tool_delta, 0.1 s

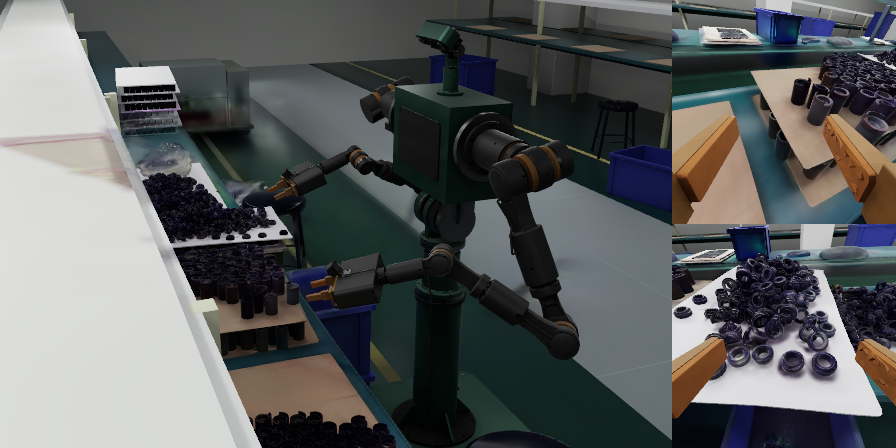R -186 716 2234, -87 36 -33, -34 3 94, 72. L -46 706 1511, -94 30 18, 14 -12 98, 46. Camera 802, 0 34 94, 100 0 0

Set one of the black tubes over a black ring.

R500500500500500500500 L504521535482496515499
